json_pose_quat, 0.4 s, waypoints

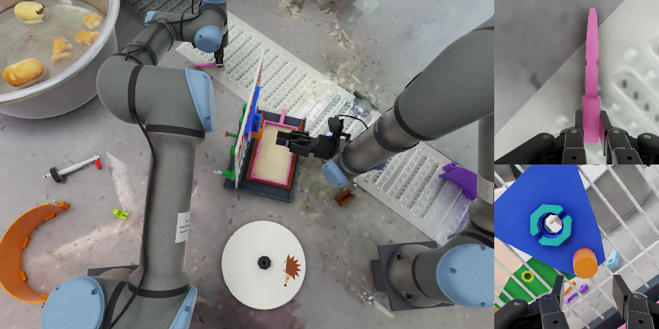R 425 -75 139, 30 96 -1, 73 -23 -64, 47. L 814 100 21, 0 1 -100, 100 1 0, 16. Camera 43 84 973, 34 -6 -94, -8 -100 3
{"right": {"position": [0.425, -0.075, 0.139], "rotation": [0.586, -0.681, -0.201, -0.391], "gripper": 0.047}, "left": {"position": [0.814, 0.100, 0.021], "rotation": [0.001, -0.705, -0.710, -0.003], "gripper": 0.016}}

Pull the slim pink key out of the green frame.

{"left": {"position": [0.814, 0.099, 0.017], "rotation": [0.000, -0.705, -0.709, -0.003], "gripper": 0.000}}
